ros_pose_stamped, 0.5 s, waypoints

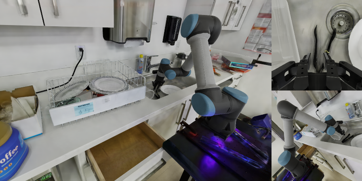R 609 -108 -51, 20 -5 -98, -23 -97 0, 28. Camera -134 773 538, 67 -56 -49, -61 -79 8
pose: {position: {x: 0.6093, y: -0.1078, z: -0.0513}, orientation: {x: 0.988, y: -0.116, z: 0.104, w: 0.014}}
gripper: {position: 0.0276}

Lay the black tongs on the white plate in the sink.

pose: {position: {x: 0.6204, y: -0.1068, z: -0.1205}, orientation: {x: 0.986, y: -0.128, z: 0.107, w: 0.011}}
gripper: {position: 0.0227}
